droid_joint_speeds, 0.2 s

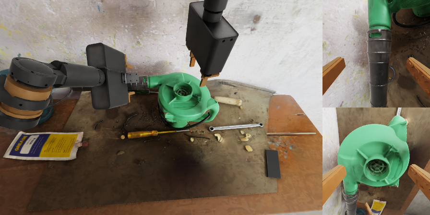R joints 51 98 148 57 127 -76 -49, 598 -101 245, 3 -1 -100, -97 -23 -3, 72. L joints -69 78 40 -120 -54 43 -38, 618 97 196, 65 -29 -70, -75 -6 -66, 72. Base. Head 0 55. Camera 273 1 540, 57 0 -82, 0 -100 0

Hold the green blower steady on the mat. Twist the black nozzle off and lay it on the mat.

[-0.11, 0.35, 0.04, -0.41, 0.16, -0.15, 0.11, 0.00, 0.00, 0.00, 0.00, 0.00, 0.00, 0.00, 0.00, 0.00, 0.000, 0.000, 0.00, 0.00, 0.00]
